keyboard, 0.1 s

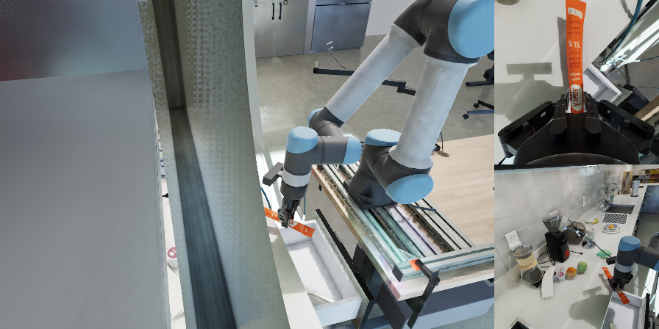R 125 723 725, -6 100 0, 53 3 85, 30. Camera 774, 0 58 81, 100 0 0

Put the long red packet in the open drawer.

> d19 f5 s9 e3 x1
